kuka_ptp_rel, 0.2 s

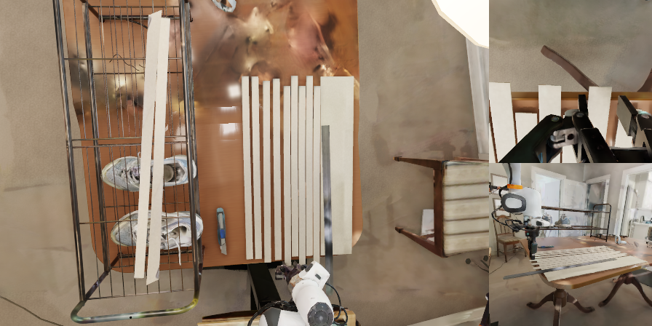R joints 5 11 -6 -166 12 177 -15, 323 -24 25, -1 0 -100, -3 100 0, 37. Camera 792 244 1122, -9 -9 -99, 0 -100 9

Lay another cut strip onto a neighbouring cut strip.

PTP_REL {A1 -1.39, A2 1.14, A3 1.36, A4 0.31, A5 -0.05, A6 0.86, A7 0.01}
GRIP(36.9)
